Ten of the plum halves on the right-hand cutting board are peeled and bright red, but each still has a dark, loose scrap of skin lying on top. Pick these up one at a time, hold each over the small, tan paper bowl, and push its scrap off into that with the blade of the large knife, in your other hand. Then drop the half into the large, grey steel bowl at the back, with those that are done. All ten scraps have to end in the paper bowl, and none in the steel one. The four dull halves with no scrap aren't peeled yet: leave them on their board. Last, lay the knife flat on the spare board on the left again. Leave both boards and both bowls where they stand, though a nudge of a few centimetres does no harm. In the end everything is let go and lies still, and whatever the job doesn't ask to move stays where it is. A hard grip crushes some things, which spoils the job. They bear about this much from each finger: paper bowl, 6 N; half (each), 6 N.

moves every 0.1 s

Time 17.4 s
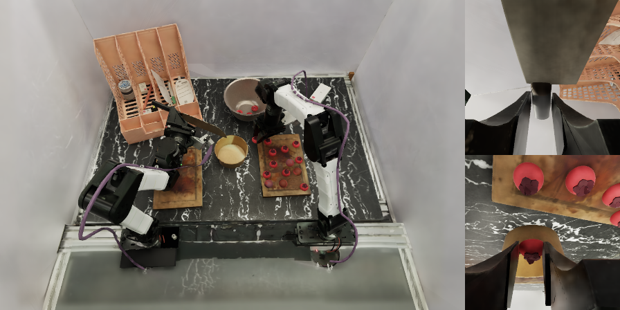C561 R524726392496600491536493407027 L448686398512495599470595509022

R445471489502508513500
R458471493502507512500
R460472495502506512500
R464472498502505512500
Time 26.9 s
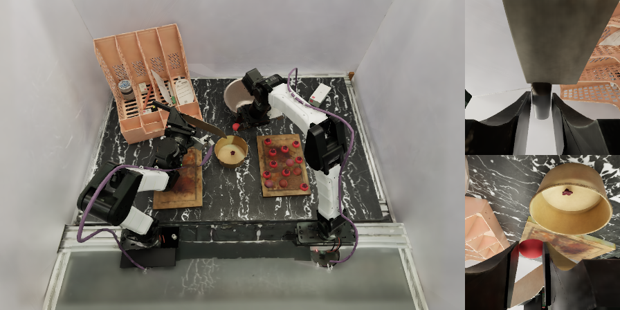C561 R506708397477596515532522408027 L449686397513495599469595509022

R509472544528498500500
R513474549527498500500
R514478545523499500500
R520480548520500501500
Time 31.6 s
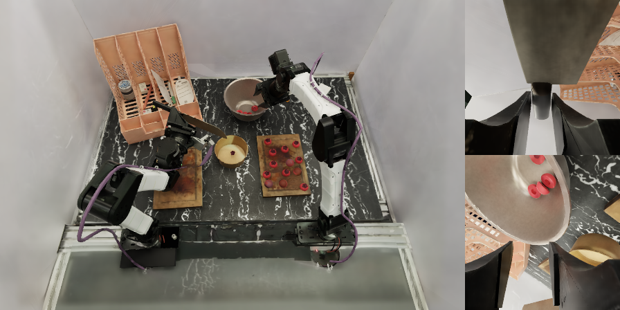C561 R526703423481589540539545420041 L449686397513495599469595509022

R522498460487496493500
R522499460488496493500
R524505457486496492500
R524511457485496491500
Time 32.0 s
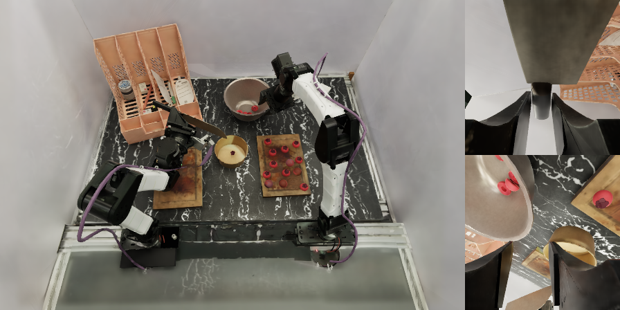C561 R531706413485595528545532416041 L449686397513495599469595509022

R522513461486496492500
R520521465485496491500
R519525468485496491500
R518526472486496491500
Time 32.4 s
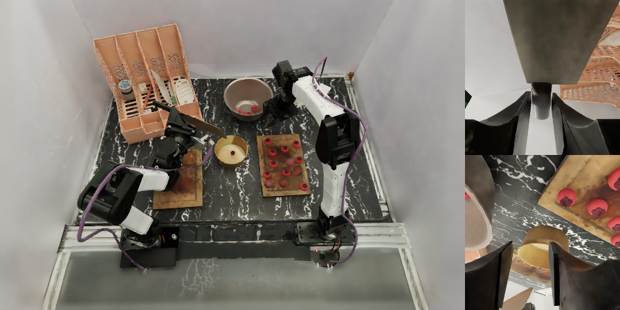C561 R534712405490598515549518415041 L449686397513495599469595509022

R516530478488496491500
R514532484489497491500
R512532489490497491500
R511529491491498492500
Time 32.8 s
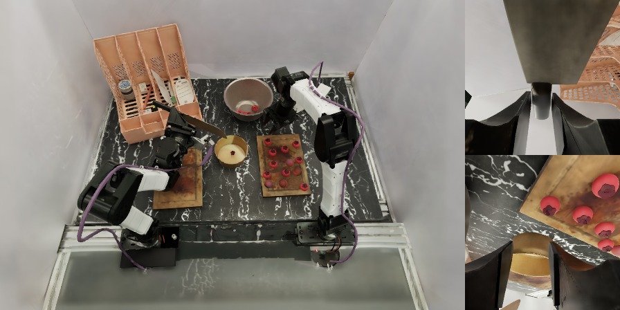C561 R536720402494600507553509415041 L449686397513495599469595509022

R510525491492498493500
R510520492494498493500
R509518493494498494500
R509518493494498494500
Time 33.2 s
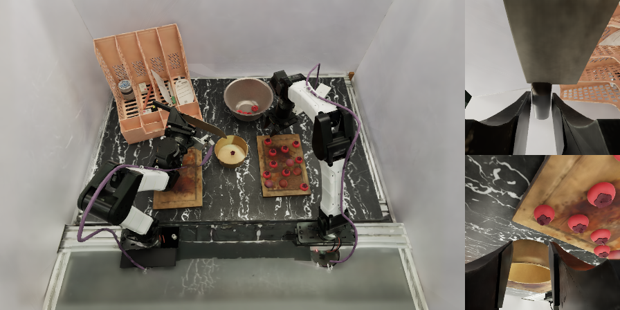C561 R537724401496600504554505416041 L449686397513495599469595509022

R508518493494499494500
R508515493495499494500
R507510493496500495500
R506507493496500496500
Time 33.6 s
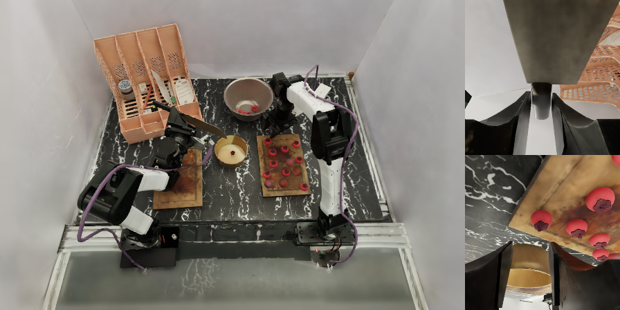C561 R537726400497600502554503416041 L449686397513495599469595509022

R506506493496500496500
R506506494496500496500
R506506494496500496500
R506506494496500496500
R506506493496500496500
R506505494497500496500
R504503495498500497500
R503501497
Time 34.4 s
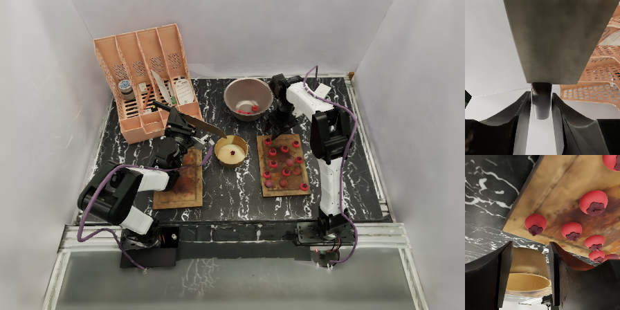C561 R539727399500600499554499416041 L449686397513495599469595509022

R501500498
hold
hold
hold
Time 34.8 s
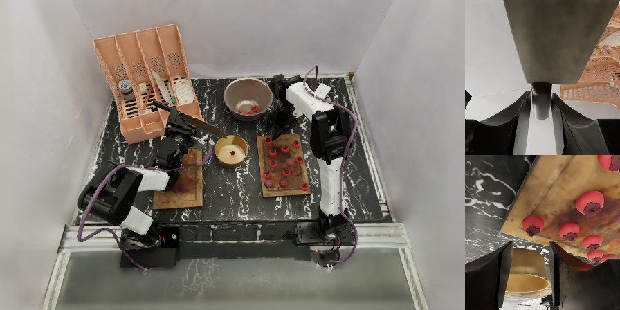C561 R539727399501600499554498416041 L449686397513495599469595509022

hold
R497509501
R496518501502501501500
R496524501
R497526502
R495518507503501502500
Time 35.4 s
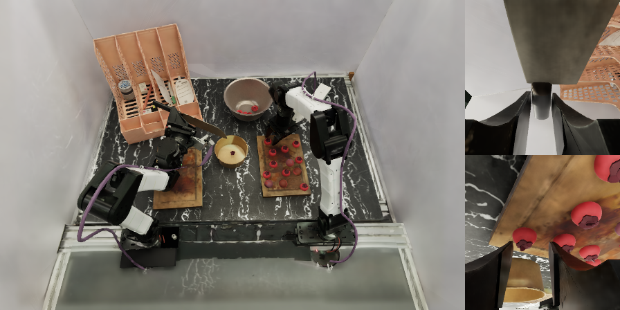C561 R540734397502600496554496416041 L449686397513495599469595509022

R494514509504501502500
R495512507503501502500
R496511504
R496508503
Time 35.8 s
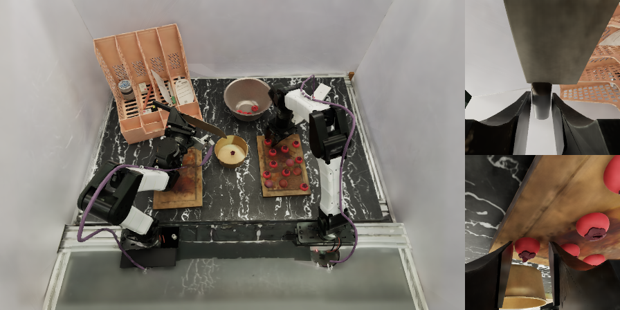C561 R540737397502600497554497416041 L449686397513495599469595509022

R496505504
R496503505502501501495
R496503505502501501495
R496503505502501501495
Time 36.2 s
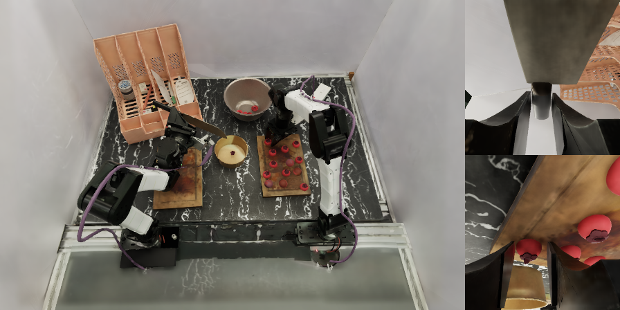C561 R540737397501600498554497416037 L449686397513495599469595509022

R496503503501501501495
R497503502501501501495
R497503501500500501495
R498503500500500500495
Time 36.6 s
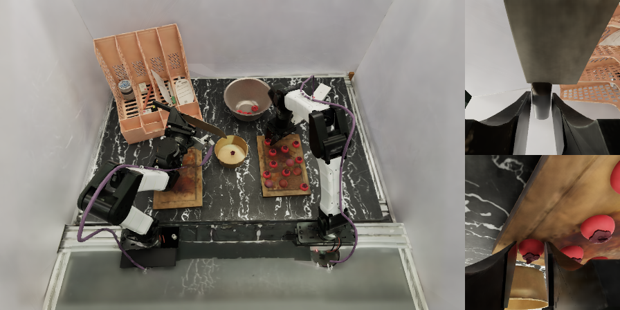C561 R539737398501600499554498416031 L449686397513495599469595509022

R498503500499500500495
R499502499499500500495
R499502498499500500495
R499502498499500500495
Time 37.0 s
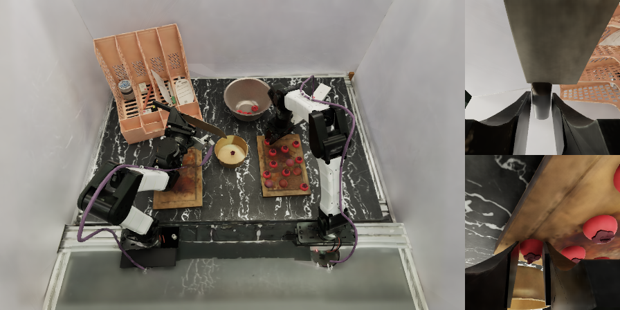C561 R539737398501600499553499416026 L449686397513495599469595509022

R500502498499500500495
R500502498499499500508
R500502498
R500502498
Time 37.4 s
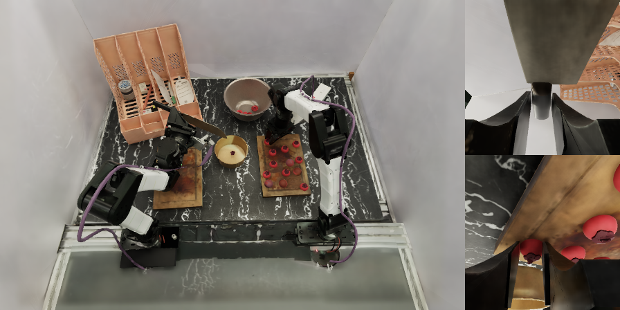C561 R539737398501600499553499415026 L449686397513495599469595509022

R499491498499501500500
R499480498499502500500
R494463497499505501500
R489446496499507502500
R477438493499510504500
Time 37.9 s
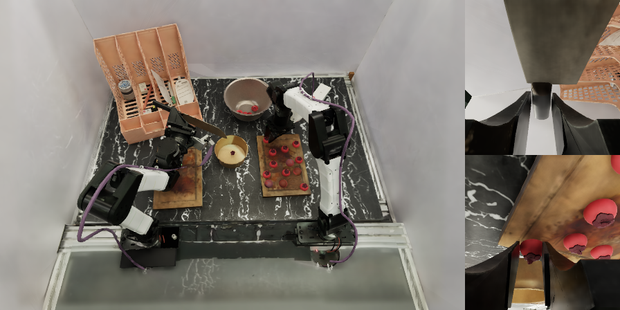C561 R537732399501600498550498413026 L449686397513495599469595509022

R468438487498513506500
R461452480496514508500
R457462477496515510500
R467469482497512509500
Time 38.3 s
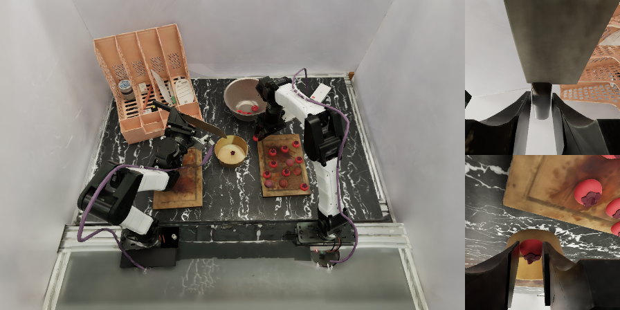C561 R525726395497600495541497409026 L449686397513495599469595509022

R466471486498511510500
R464471487499510510500
R461472487499509511500
R459473488500507511500
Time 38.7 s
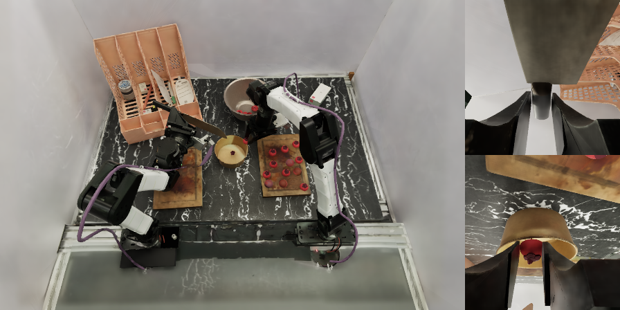C561 R515725390491599491534495406026 L449686397513495599469595509022

R463473492501506511500
R469474497502505511500
R474475500502504510500
R477475501502503510500
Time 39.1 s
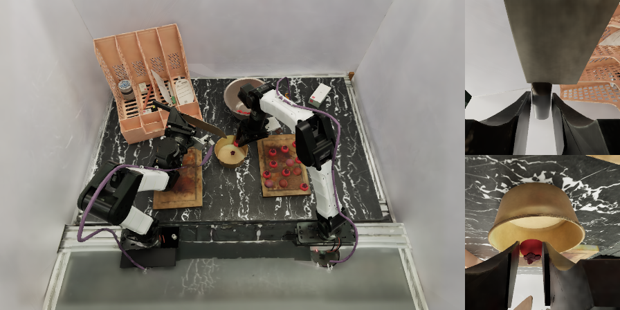C561 R507724387486598490530495405026 L449686397513495599469595509022

R480476502502503509500
R482477502502502508500
R483478502502502507500
R484479502502501507500
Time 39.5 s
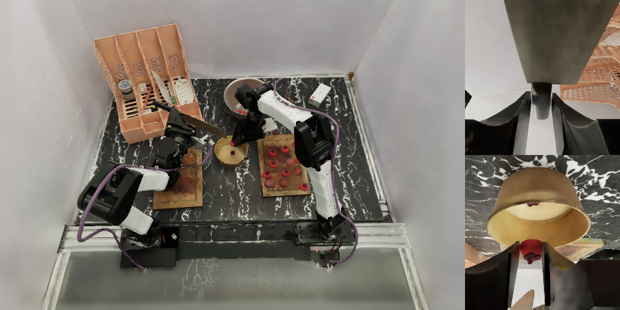C561 R503723386482598490528495404026 L449686397513495599469595509022

R486481502502501507500
R492482502502500505500
R497483503502500504500
R498483503502499503500
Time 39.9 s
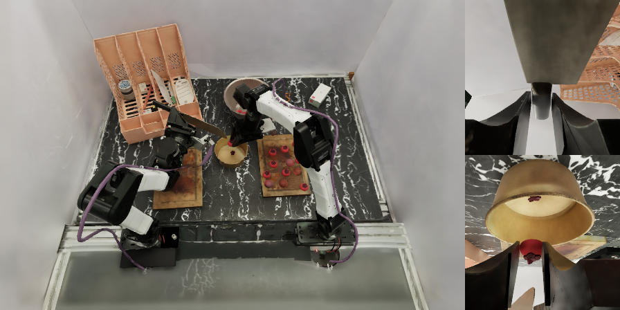C561 R502723386481598490528496404026 L449686397513495599469595509022

R498483503502499503500
R498483503502499503500
R498482502502499504500
R498482502502499504500
R499483502502499503500
R499485501501500503500
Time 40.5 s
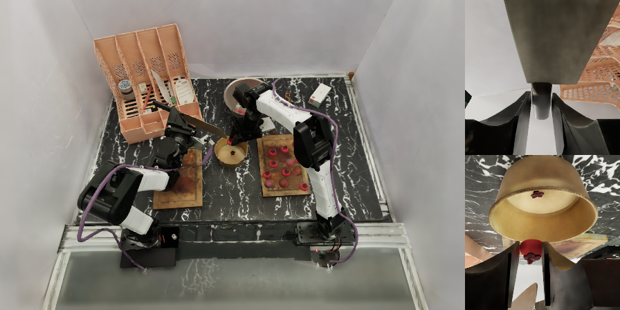C561 R501721387480598491528497404026 L449686397513495599469595509022

R500488499
R501491497
R501493498
R501493499
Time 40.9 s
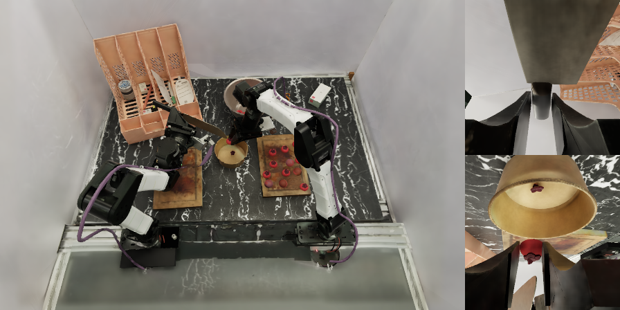C561 R500719386479597491528497404026 L449686397513495599469595509022

R501495500
R501498500
hold
R501502500
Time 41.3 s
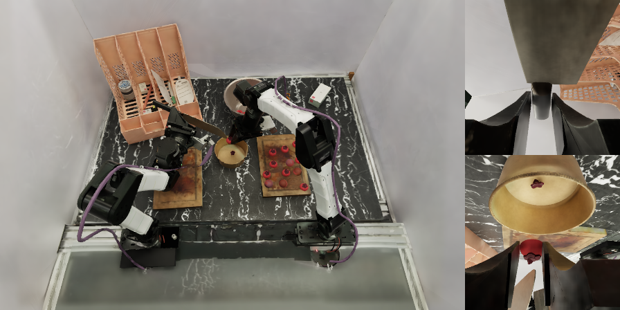C561 R500718386478597492529498404026 L449686397513495599469595509022

R501502500
R501502500
R501502500
R501502500
R501502500
R501502500
R501502500
R501502500
R501502501
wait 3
R497498499499499502500 L503502500
R493497496498499504500 L506504499499501500490
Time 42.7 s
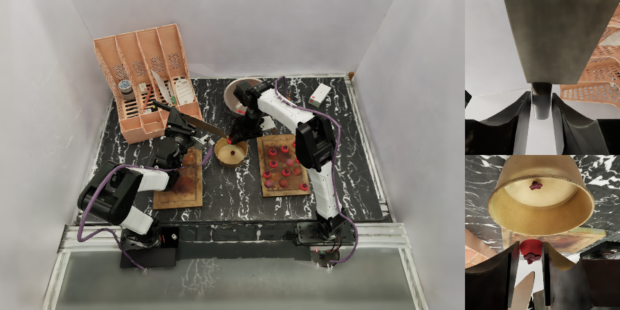C561 R501718386478597491529498404026 L449686397513495599469595509022

R491495494497499506500 L507504499
R490494493496499507500 L507503499
R489494493496499507500 L506503499499501500490
R489493493496499507500 L504502499
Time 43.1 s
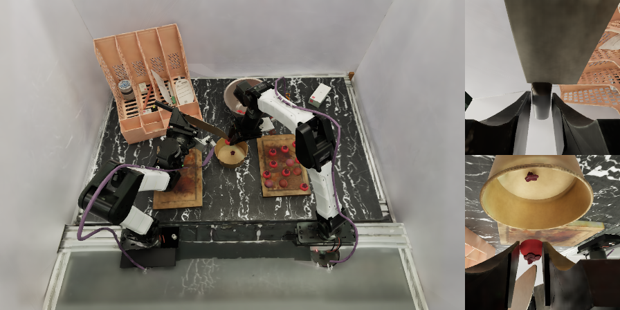C561 R499717384474596487529496404026 L451687397515495599470595509022

R488492493496499508500 L504502500
R488492493496499508500 L504503499499501500490
R488491493495499508500 L505503499
R488490493495499508500 L504503499
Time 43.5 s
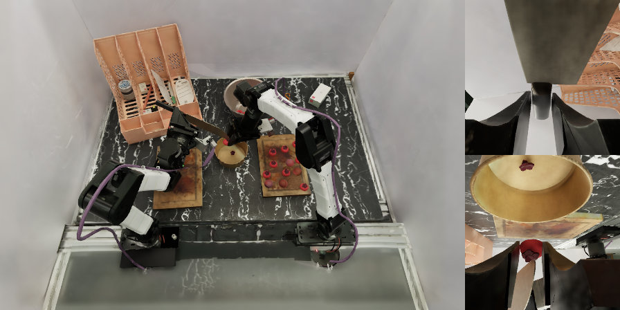C561 R497716383469594484530494405026 L452686397515494599470595510022

R487490492495499509500 L505504499
R487489492495499509500 L505505499498501500490
R489491494496499507500 L504505500
R492493496497499505500 L503505500
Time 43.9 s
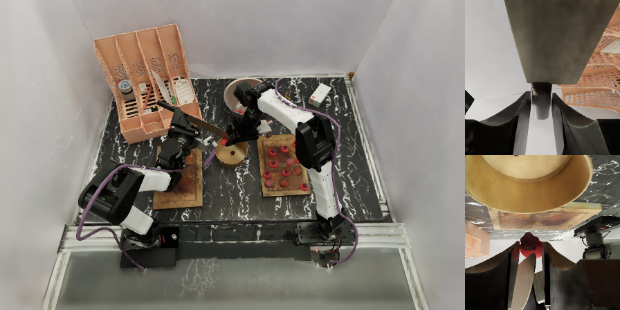C561 R495715381464591480531492405026 L453686396516494598470595511022

R500500502502500499500 L499505501
R506504507505500495500 L496505501498499500490
R507506508506500493500 L495505501
R510507510507501492500 L495505501498498500490
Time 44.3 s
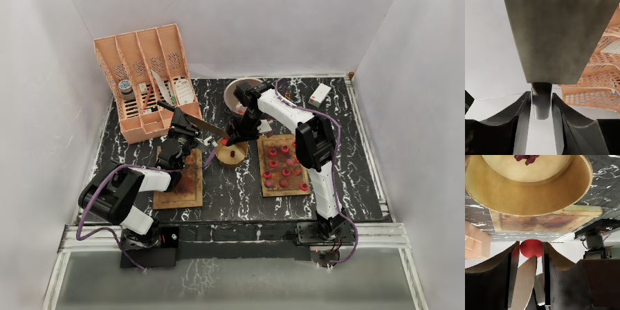C561 R496715382466592482530493405026 L453686396516494598470595511022

R510507510507501491500 L494505502
R510507510507501492500 L493505502
R508505508506501494500 L493505502
R507504508505501494500 L492504501498498500490
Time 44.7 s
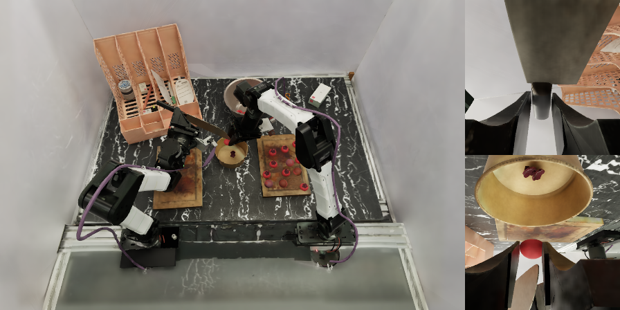C561 R498717384472595486530495405026 L452686397516494599470595510022

R507504508505501494500 L491503501499497500490
R508503509506501494500 L490502500499497500490
R508503509506501493500 L489501499499497500490
R506502507505500495500 L490501499499497500490
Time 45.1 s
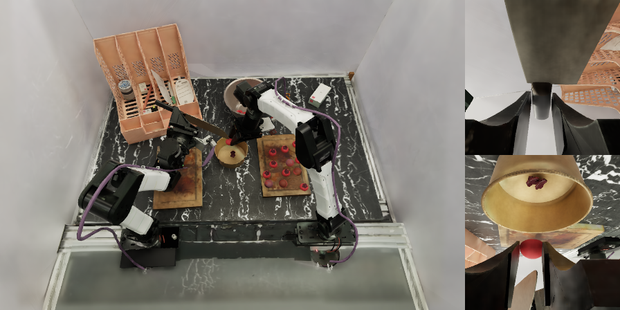C561 R500718385476596489529496404026 L451686397515494599470595510022

R503500505503500497500 L492501499
R501499504 L494501499
R500499503 L494501499
R500499503 L494501499
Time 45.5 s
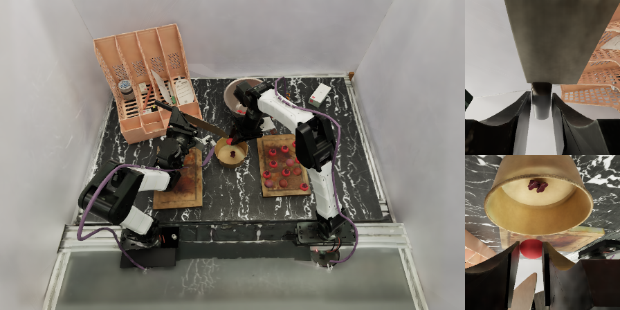C561 R501719385477597490529497404026 L451686397514494599470595510022

R500499503 L493501499
R500498503 L494501499
R499498502 L495502499
R499498501 L497504499
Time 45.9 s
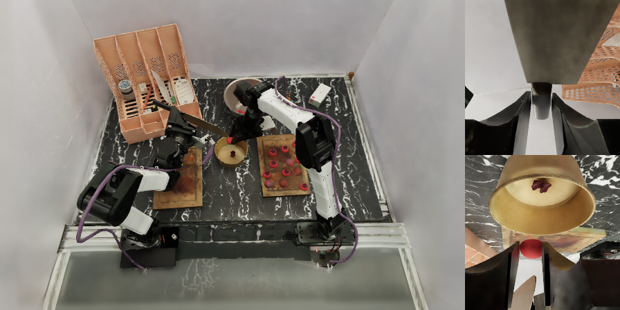C561 R501718386478597492529499404026 L449685397513493599470595510022

L499505499
R500502498 L499505499
R500502498 L500504499
R500502499 L500503499
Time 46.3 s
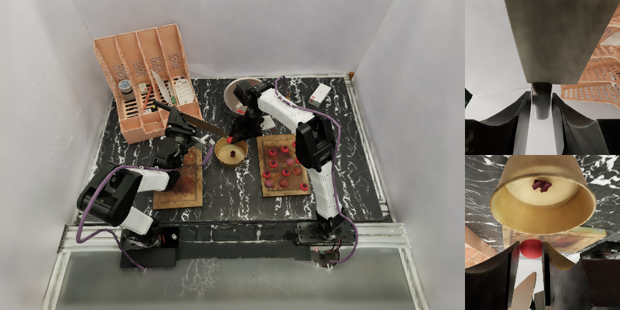C561 R501718386478597492529499404026 L449686397513494599470595509022

L500502499
L500502499
L500502499
L500502499
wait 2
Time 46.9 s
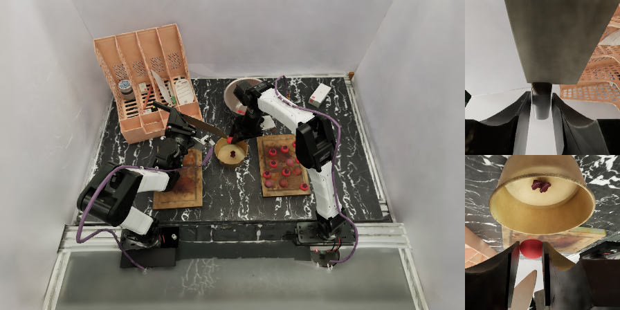C561 R501718386478597492529498404026 L449686397512495599470595508022

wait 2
R510497505502500500500
R520493511504500500500
R524483522512499500500
R524473530519499500500
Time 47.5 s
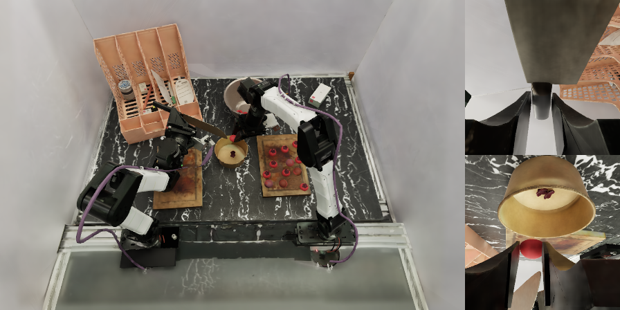C561 R505717390479598494529501404026 L449686397512495599470595508022

R515465532525498500500
R506460532528497501500
R504463536529497500500
R504466541529497500500
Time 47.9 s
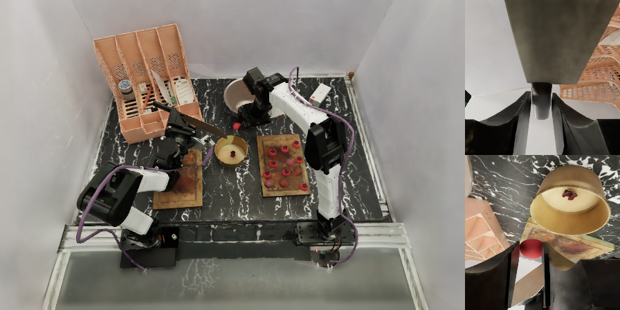C561 R507708397478596515532521408026 L449686397512495599470595508022

R510471547527498500500
R516473552526498501500
R519472553524499501500
R523474553522499501500
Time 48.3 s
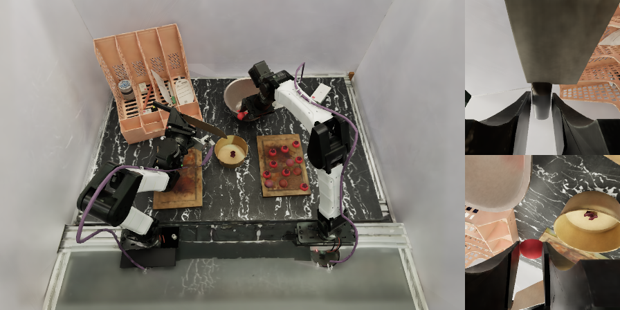C561 R512705408479593530534536413026 L449686397512495599470595508022

R523476552519499502500
R523482550517499502500
R524493551514499501500
R521505550511498501500
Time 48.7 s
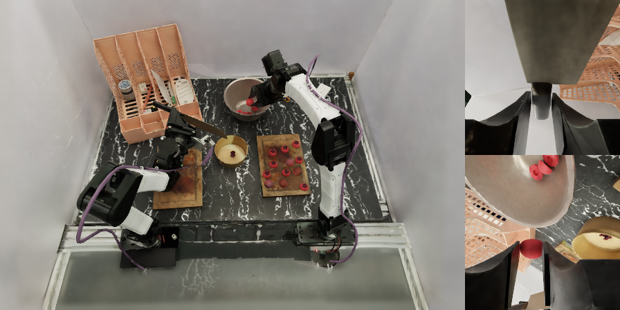C561 R520700421479588542534547418026 L449686397512495599470595508022

R517512547509498501500
R510509535508497502500
R504508529508497502500
R499506525508497503500
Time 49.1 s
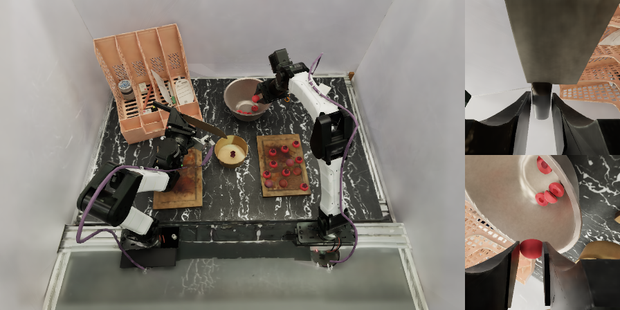C561 R525705429480588544535548420026 L449686397512495599470595508022

R496508525508497503500
R498510524507498503500
R499508523506499503500
R499505521506499503500
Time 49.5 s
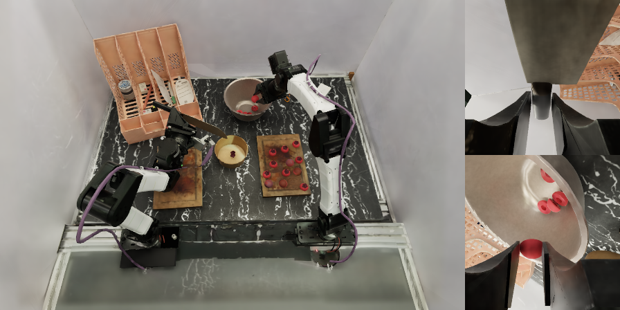C561 R525710432479587544536549421026 L449686397512495599470595509022

R499504519506499503500
R499503519506499503500
R499501519506499503500
R499501518506500503500
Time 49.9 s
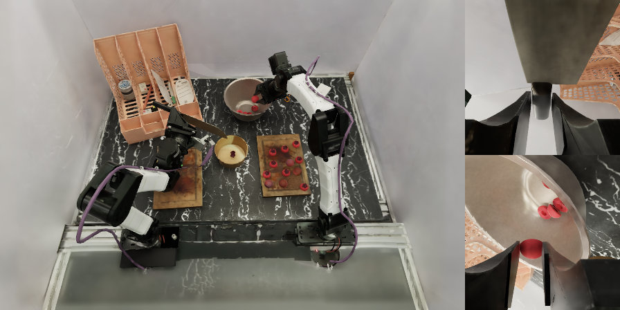C561 R526712434479587545537549421026 L449686397512495599470595509022

R499499516506500503517
R499496513505501503517
R499496512505501503513
R499496511504501502500
